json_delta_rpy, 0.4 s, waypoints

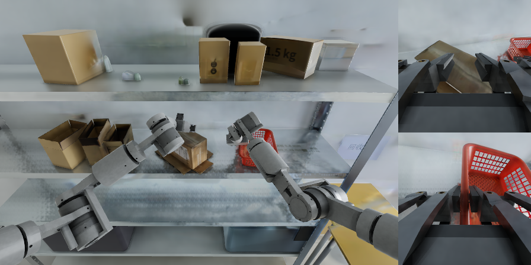R 892 -211 56, 70 -27 -66, -17 -96 21, 13. L 837 66 185, 80 -16 -57, -20 -98 0, 40. Base. Camera 100 1 652, 83 0 -55, 0 -100 0

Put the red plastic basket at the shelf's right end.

{"right": {"position": {"x": -0.3, "y": 0.4, "z": 3.4}, "grip": 0.00}, "left": {"rotation": {"roll": -0.1, "pitch": -0.1, "yaw": 0.0}, "grip": 0.55}}
